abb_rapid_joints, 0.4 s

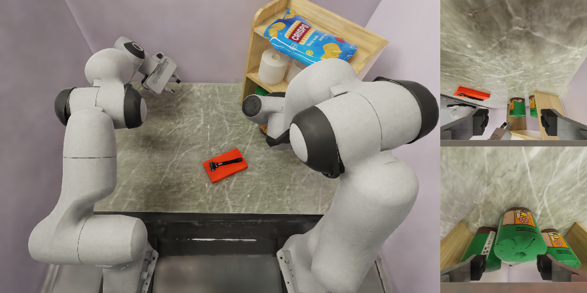R joints 57 16 -44 -139 -68 156 -12, 509 -224 156, 43 -44 -79, 72 70 0, 60. L joints 0 58 7 -65 -54 90 -4, 697 199 146, -26 -77 -58, 95 -32 0, 60. Camera -102 18 952, 51 -3 -86, -1 -100 3
T_ROB_R: MoveAbsJ [56.5,15.9,-43.9,-139.0,-67.7,155.9,-11.8], vmax, fine, tool0;
T_ROB_R: g_MoveTo 60.0;
T_ROB_L: MoveAbsJ [-0.3,57.9,7.2,-64.6,-54.3,90.1,-4.4], vmax, fine, tool0;
T_ROB_L: g_MoveTo 60.4;

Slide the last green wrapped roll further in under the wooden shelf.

T_ROB_R: MoveAbsJ [65.0,33.6,-40.2,-133.4,-80.8,147.1,18.4], vmax, fine, tool0;
T_ROB_R: g_MoveTo 60.6;
